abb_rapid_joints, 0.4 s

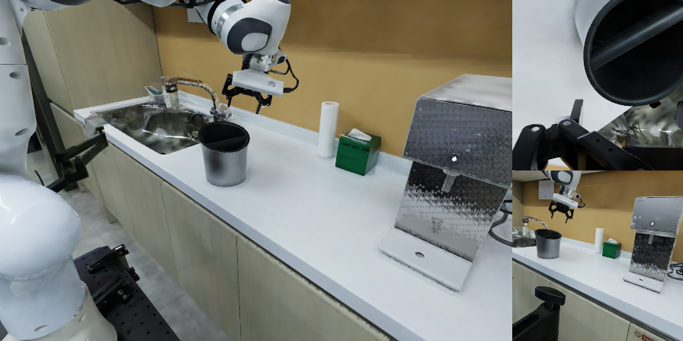R joints 15 10 -6 -105 33 121 -54, 621 197 249, 9 46 -88, -73 64 25, 88. Camera 25 -468 520, 61 63 -48, 71 -70 0
MoveAbsJ [15.0,9.9,-6.2,-105.2,33.0,120.9,-53.6], vmax, fine, tool0;
g_MoveTo 87.6;

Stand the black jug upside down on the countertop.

MoveAbsJ [16.7,2.9,-4.4,-118.3,35.8,136.6,-48.2], vmax, fine, tool0;
g_MoveTo 77.7;
